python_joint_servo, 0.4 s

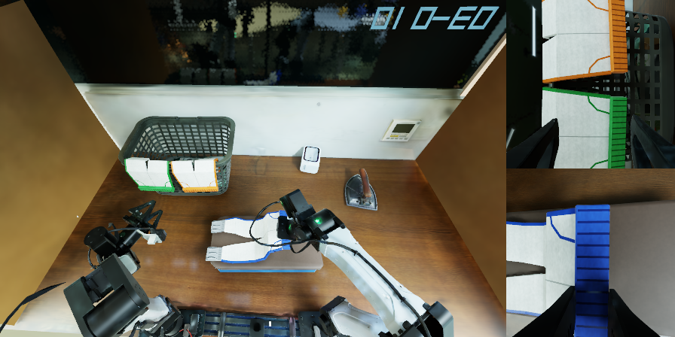R joints 29 69 59 -56 1 33, 248 -115 177, 38 19 -91, -2 -98 -21, 27. L joints 45 83 23 52 73 96, 316 338 201, 89 -46 -3, -4 -1 -100, 58. Camera -63 -19 862, 65 2 -76, 1 -100 -2
right.servo_j([0.503, 1.201, 1.036, -0.977, 0.025, 0.580])
right.gripper.move(0.027)
left.servo_j([0.788, 1.445, 0.402, 0.914, 1.274, 1.680])
left.gripper.move(0.058)

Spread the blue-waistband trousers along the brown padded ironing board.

right.servo_j([0.376, 1.145, 0.841, -0.867, 0.108, 0.385])
right.gripper.move(0.000)
